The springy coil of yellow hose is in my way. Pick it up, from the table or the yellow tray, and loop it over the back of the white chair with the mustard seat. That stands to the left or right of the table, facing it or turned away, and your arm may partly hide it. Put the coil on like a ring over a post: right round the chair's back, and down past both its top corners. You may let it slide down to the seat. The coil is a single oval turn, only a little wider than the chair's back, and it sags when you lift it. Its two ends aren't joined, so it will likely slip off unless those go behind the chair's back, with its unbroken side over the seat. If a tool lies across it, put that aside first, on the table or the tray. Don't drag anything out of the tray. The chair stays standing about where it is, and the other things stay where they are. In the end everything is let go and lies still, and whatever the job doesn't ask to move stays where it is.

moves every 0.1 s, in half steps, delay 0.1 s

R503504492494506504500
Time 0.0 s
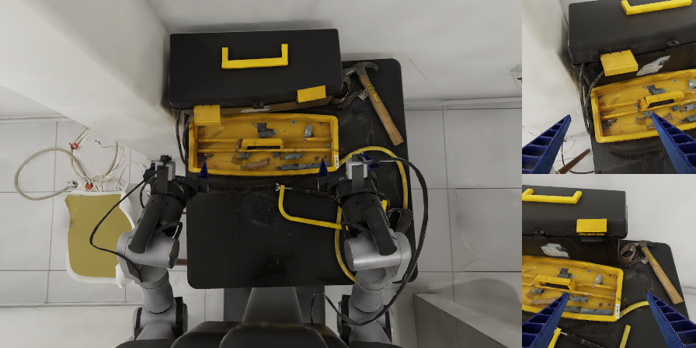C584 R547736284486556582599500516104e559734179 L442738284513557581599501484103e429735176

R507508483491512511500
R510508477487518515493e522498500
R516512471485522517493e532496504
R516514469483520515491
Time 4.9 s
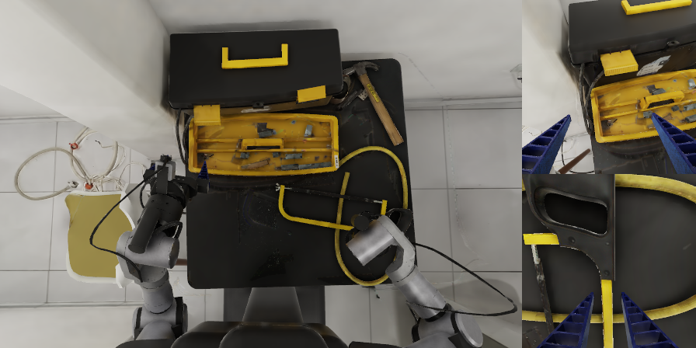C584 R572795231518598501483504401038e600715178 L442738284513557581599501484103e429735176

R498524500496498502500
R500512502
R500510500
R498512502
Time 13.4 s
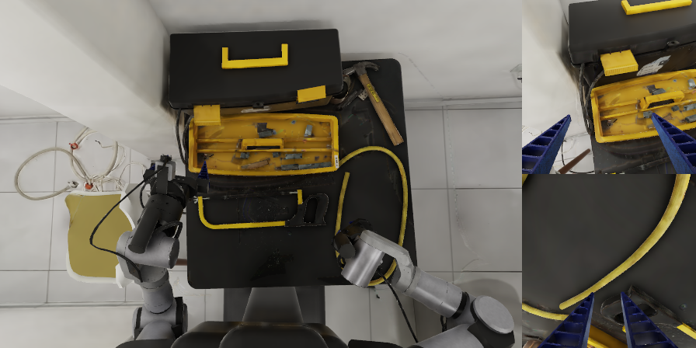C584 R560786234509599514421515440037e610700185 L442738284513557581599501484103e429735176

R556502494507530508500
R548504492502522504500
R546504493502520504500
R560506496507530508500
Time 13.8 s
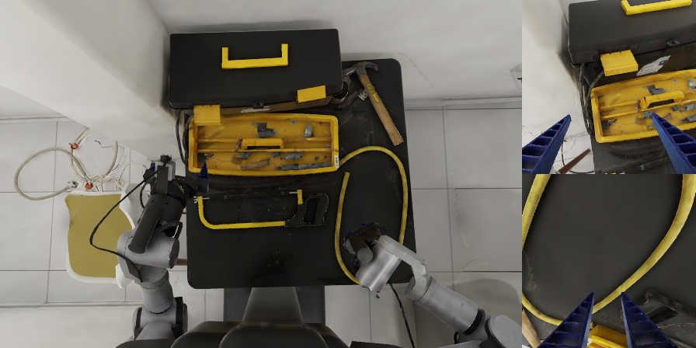C584 R568786233507599516413513453037e613696178 L442738284513557581599501484103e429735176

R550506494504522504500
R548506492502522504500
R562506495505530508500
R552506492502520504500e505484465
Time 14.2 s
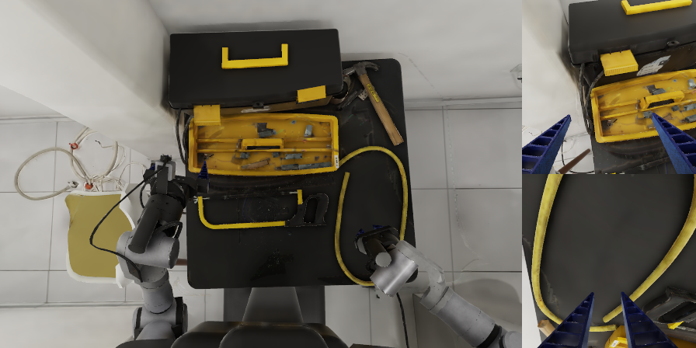C584 R578786233505598519405510471037e616690172 L442738284513557581599501484103e429735176

R550506492504520504500e501490462
R560506494507532508500
R552506492502522502500
R548508494502520504500
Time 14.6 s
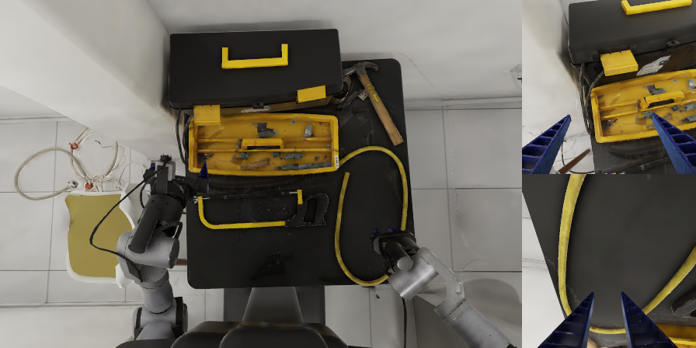C584 R590787232505598521401507490037e618685164 L442738284513557581599501484103e429735176

R560510496505528508500
R552508492502522502500
R540514493502516502500e494510476
R536520495504516504500e492516477
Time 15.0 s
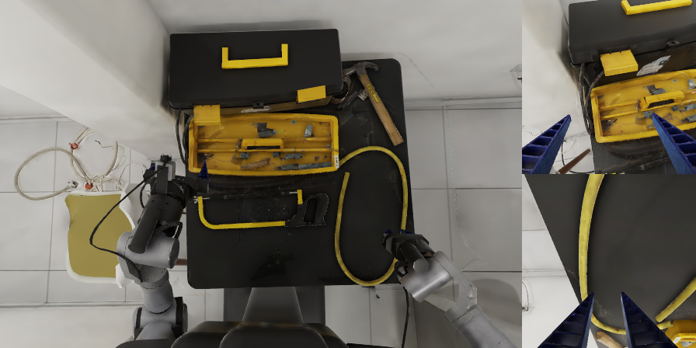C584 R598789232504597524400503504037e618683161 L442738284513557581599501484103e429735176

R540524493502516504500
R526516496500510502500
R520516497500508502500
R516516497500506502500
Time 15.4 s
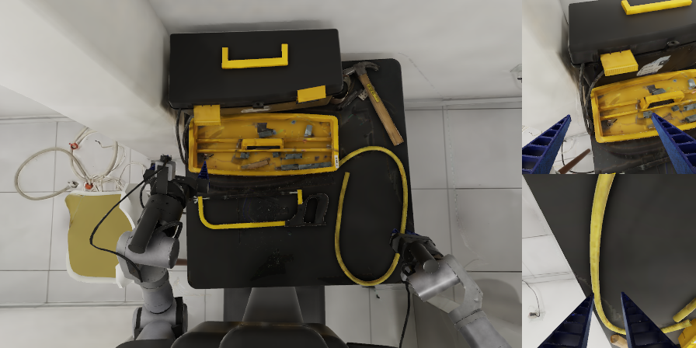C584 R604793231504597525401501513037e617685158 L442738284513557581599501484103e429735176

R514516497
R510514497500504500500
R508512497e493514490
R508512497500504502500
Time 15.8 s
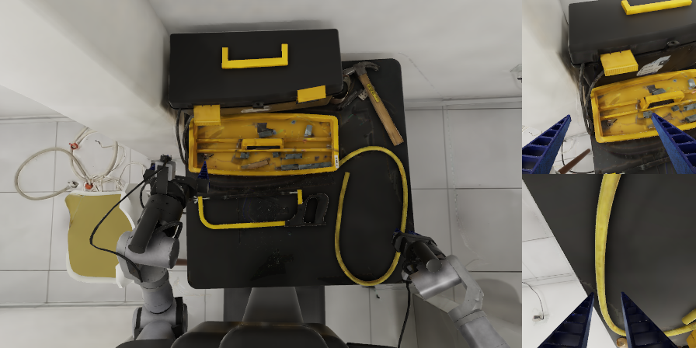C584 R606795231504597525401500515037e616687158 L442738284513557581599501484103e429735176

R512512497
R512512497
R506508496500502500500
R502504496
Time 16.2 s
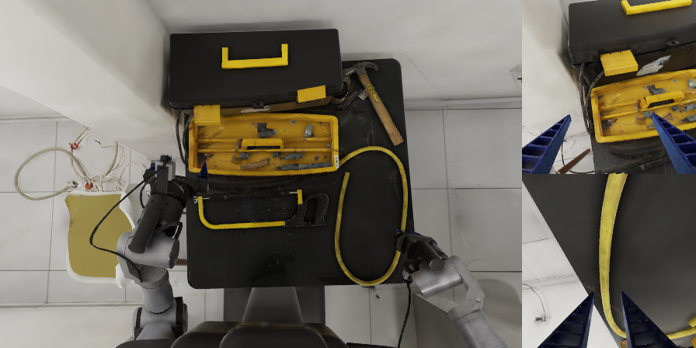C584 R607797231504597525401500517037e615688157 L442738284513557581599501484103e429735176

hold
hold
hold
R502512498
R502520500
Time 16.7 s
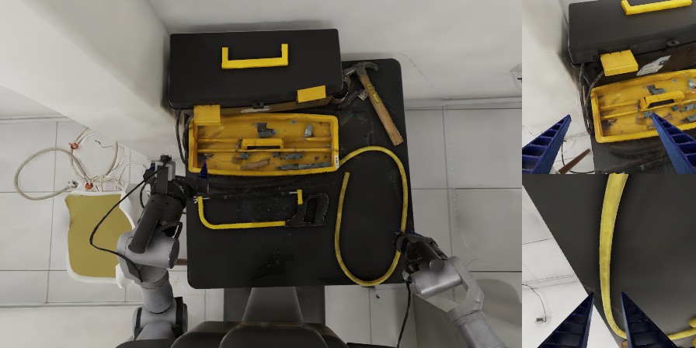C584 R608798231504597525402500517037e615689157 L442738284513557581599501484103e429735176

R502520498
R502510500
R502510500
R502512500500502500500
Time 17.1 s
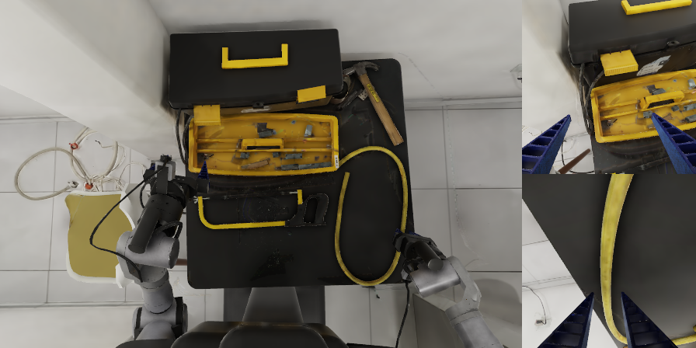C584 R608801231504597525402500518037e614691157 L442738284513557581599501484103e429735176

R502514498
R502512498
R502512500
R500508500
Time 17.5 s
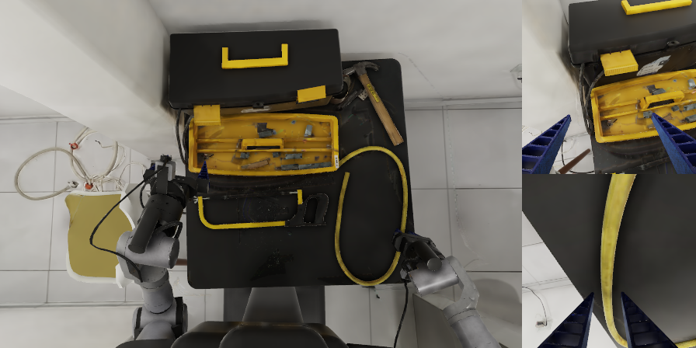C584 R608803230504597525402499519037e614693157 L442738284513557581599501484103e429735176

R500504500500500500463
R500502500500500500463
R500502500500500500477
R500500500500500500487
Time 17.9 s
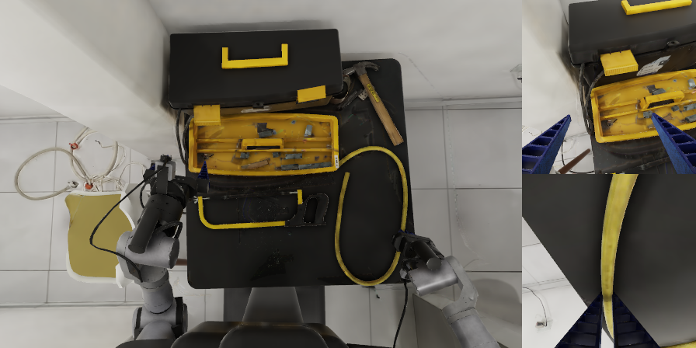C584 R608804230504597525402499519013e613693157 L442738284513557581599501484103e429735177

R500500500500500500488
R500500500500500500488
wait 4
R508482499500500504490 L510496495493496490500
R514462497501500510490 L517492489487490483500
R518442499503500516490 L525482488482488477491e485490545
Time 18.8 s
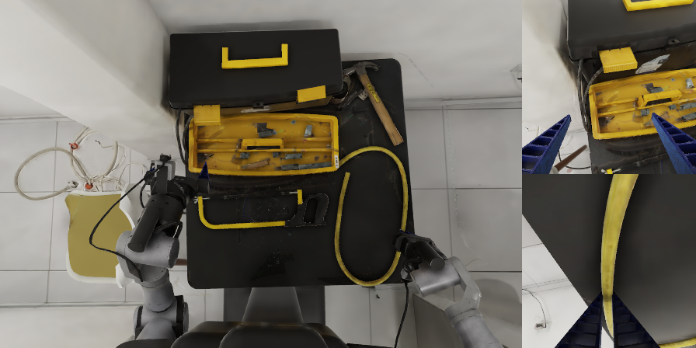C584 R609800230500597525402495519013e615687159 L444739283514561578599494487103e429734180

R514434499504500522490 L527482488480486473491e474486550
R512434499504498524490 L527482488480488477490
R512460499503498514490 L517490493489494487494
R510460497501500514490e501470490 L517490493489492485500e482488527
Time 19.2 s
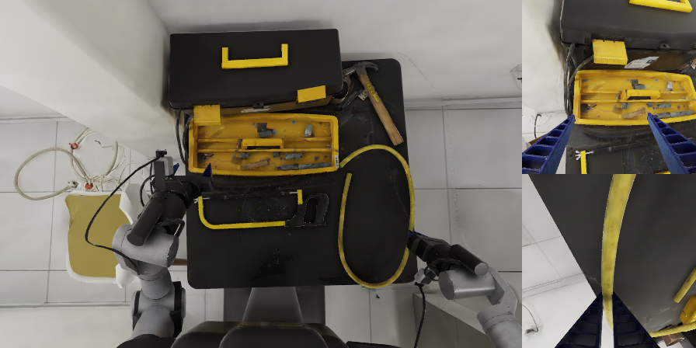C584 R611789230486595528404480517013e620673162 L448736280518568571597477498090e427732188

R504466500501500512490e499486482 L512496493491494489500e465486519
R506478506 L506496500496498498500
R496464500501498508490 L514498495489494491495
R488436503501494516490 L523494490483488483495e489484535
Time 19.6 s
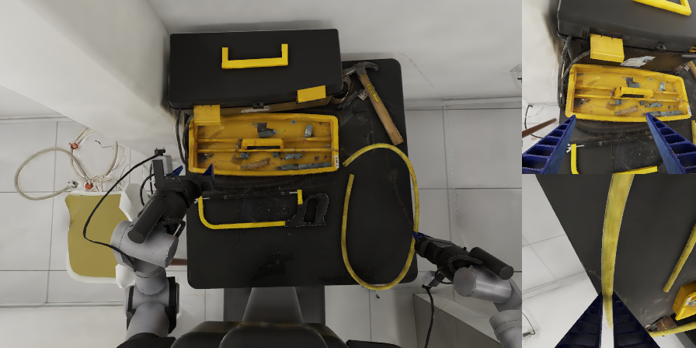C584 R610782229478594528405473517013e620669160 L451736278520572567595470505088e424730192

R495442508503494512490 L519492493487490485500e474482530
R492448507502494506490 L514494493489494491495
R486448503500492506490 L514496493487494491495
R484448505500490504490 L514494495489494491500e465478521
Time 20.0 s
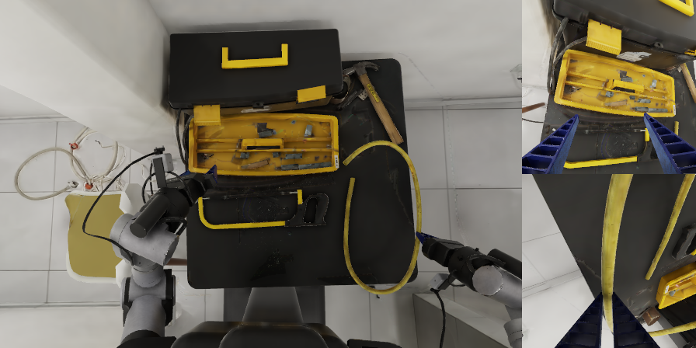C584 R608771230470591527407466511013e619665156 L455734276523576561591461515081e422728197

R490462505502492502490 L508498495494496494500
R488470505502494502490e497498490 L504500500
R488474503500496502490 L502500500e466484503
R490476505500496502490 Le456480503
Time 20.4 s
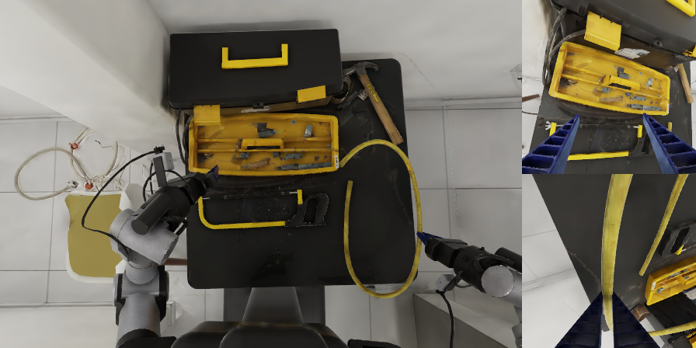C584 R607765231468591526407465507013e619663155 L456734276524577559589459518081e418726199

R492480503500496502490
R494484502
R494486502500496502490 Le458476503
R494486500 Le446470502
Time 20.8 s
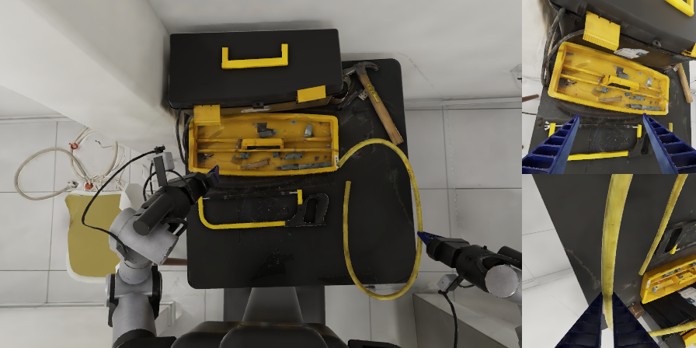C584 R605761231467591525407464505013e618662154 L456734276524577559589459517081e414724199

R496486502
R494488502500498500490
R496492500 Le466476503
R498496500 Le466476503
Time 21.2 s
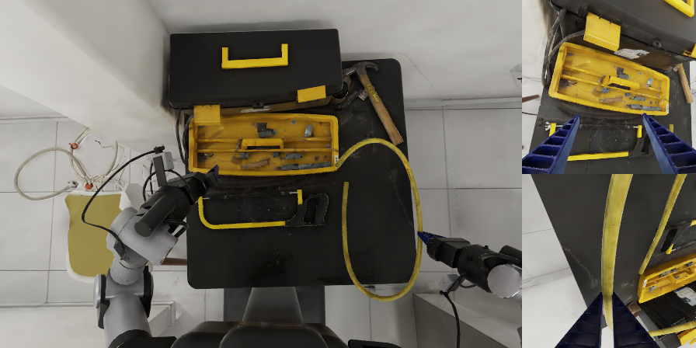C584 R605759231466591525407464504013e618661154 L456734276524577559590459517081e409721199

hold
hold
hold
hold
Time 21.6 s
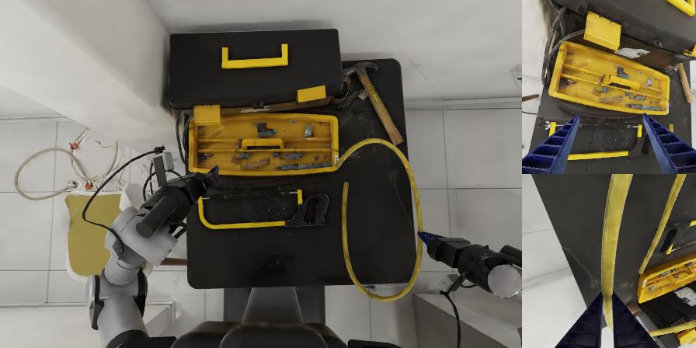C584 R605759231466591525407464504013e618661154 L455734276524577559590459517081e406719199

hold
hold
hold
hold
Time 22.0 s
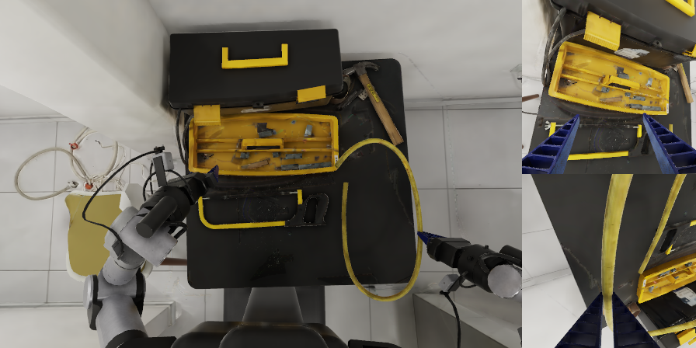C584 R605759231466591525407464503013e618661154 L455734276524577559590459517081e406718200

hold
R479486508500492500490 L512494505494494494500
R459474513502486498490 L525488508487488489500
R443468518502480496490 L531484512485486487492e506472548
R437472519502480498490 L533484514485486487492e498464548
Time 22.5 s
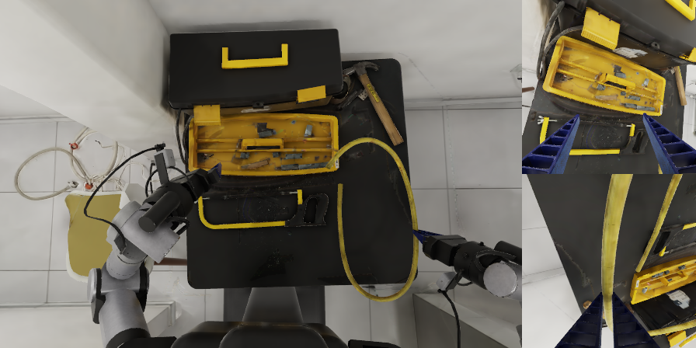C584 R598755234465591522406465496013e619659156 L460732277525580555585454527078e408717205

R441476518502482498490 L525484514487488491500
R443482516500482498490 L527488510487488491494
R435482521502480498490 L531488508485486487495e509474535
R432482523502480498490 L533488508485486487500e501466536
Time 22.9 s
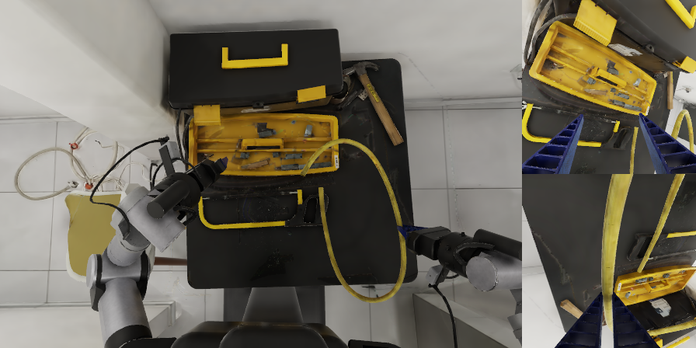C584 R585751237464591518407467483013e619655162 L466729279528583549577451540069e410712213

R459490513502488498490 L515492507492490495500
R459492511502488498490 L518496501490492495494
R443490516500484498490 L526498496485486491494e502476522
R429486521502480498490 L534496497485484489500e500470524
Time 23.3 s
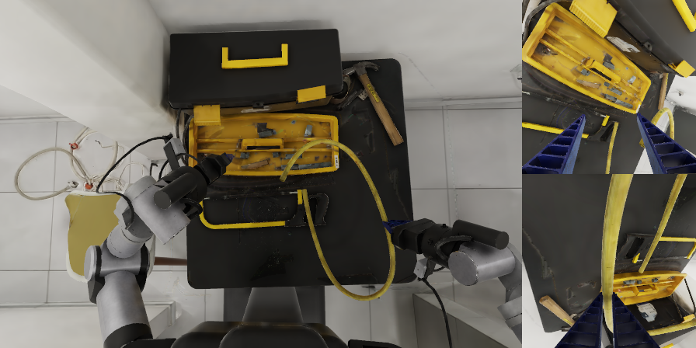C584 R574748240463592514409468473013e619651170 L471728279529585544570450551064e411707218

R459492511502488498490 L514498501492492495500
R461494509500488498490 L518502497490492495494
R443492516500484498490 L525502492485486491494
R429490521502480500490 L533502487483484489500e501476518
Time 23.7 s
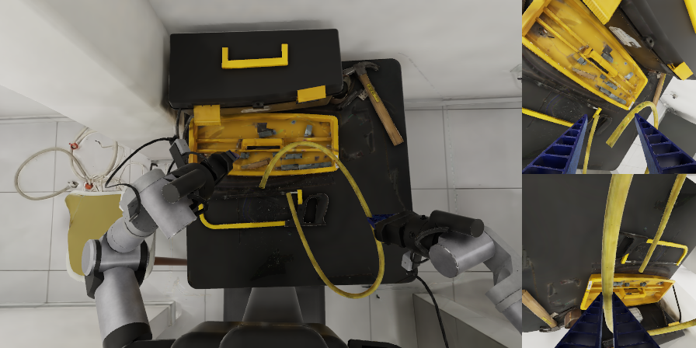C584 R563746244463592511412470463013e617646181 L476728278530587539562451561058e412703221

R461494511500488500490 L519502493490490495500e481466511
R461496511500488498490 L516504493492492497495
R443496516500482498490 L525508484485486493495
R431492519502478500490 L533510480483484491500e507488512
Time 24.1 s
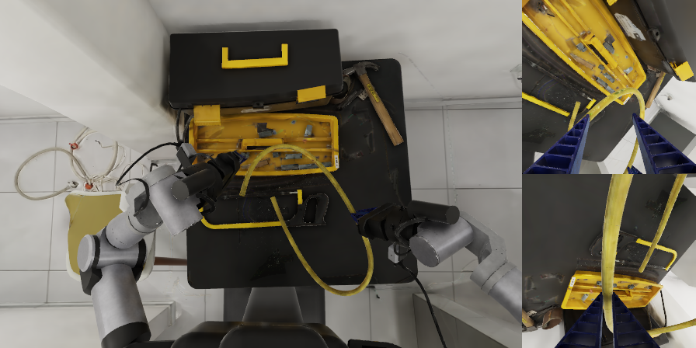C584 R554745246463593507416470455013e612641192 L480728276531589535555454570055e412700224

R463496513502488500490 L519506489490490495500e489474509
R461498513502488500490e467480543 L515510487492490497494
R443498516500482498490e454480560 L524514476486486495494
R433496521502478498490 L534516467483486493500e507492508
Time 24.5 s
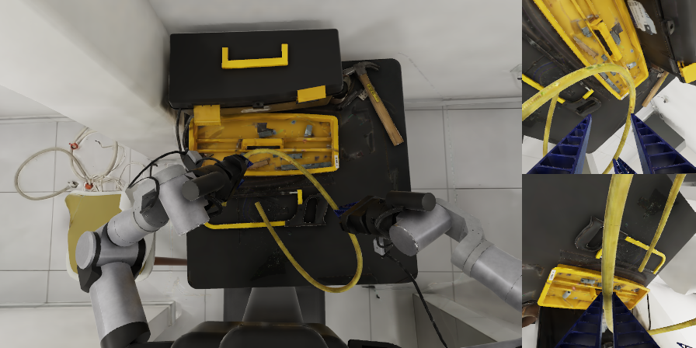C584 R541744248463593502423470443013e604636205 L486730271532590528544459580048e412698225

R461498515502488500490 L521510482490490495500e490478507
R459498513500488500490 L515512485492492497494
R443498516500482500490 L522516474486486495495
R429496521502478500490 L530520466484486495500
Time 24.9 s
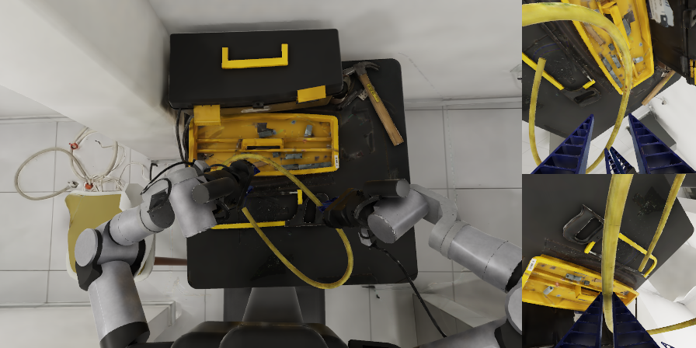C584 R532744250462593498429470436013e598636213 L490732268534591524536464586044e412697226

R461498515502488500490 L518514479490492497500e494484504
R463498515502488500490 L513510485494494498500e486476505
R455500515500486500490 L509508487494492498500
R449496516500484500490 L515510483494494496500
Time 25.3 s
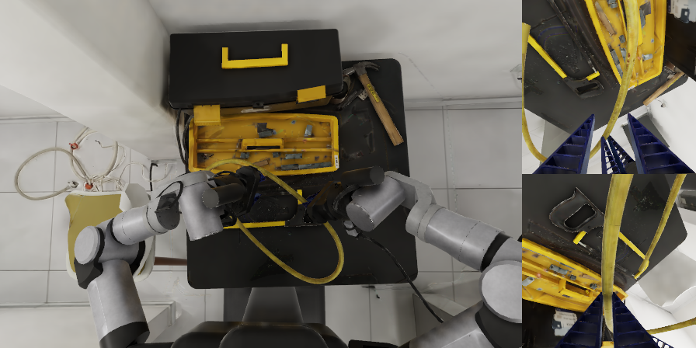C584 R520744253463593493439470427013e590636221 L494735263535592519528470591043e413695227

R463498513500488500490 L513508487494494496500
R477498510502494500490 L507506491e494486504
R483500509502496500490 L502504496e490480505
R483498509502494500490
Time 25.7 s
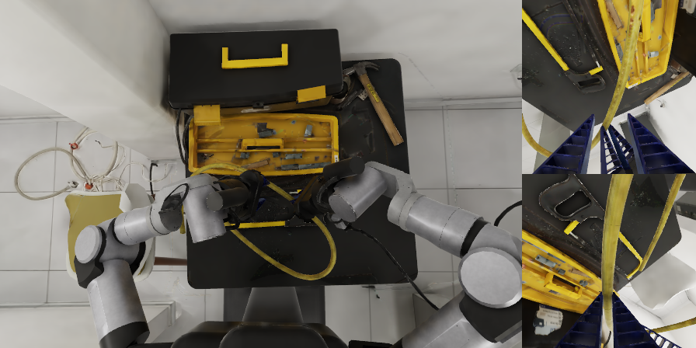C584 R514744254464593491443471423013e584638226 L496736261536592518525472593043e413695227

R483498509500494500490
R486498507
R486500507500496502490
R488500507 Le494486504
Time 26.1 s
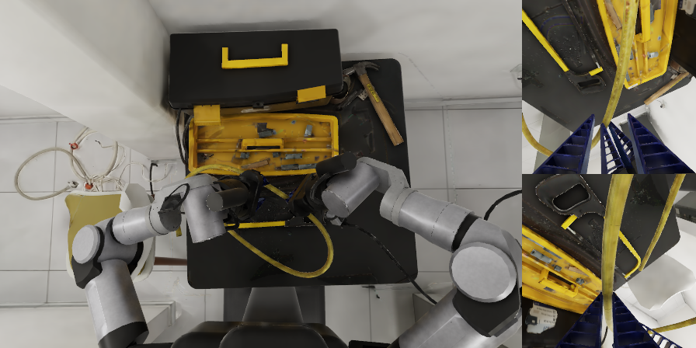C584 R511743255464593490446470421013e582638227 L496736261536592518525472593043e412694227

R488500507502498500490 Le494484504
R488498507502496500490
R492498507
R496498506
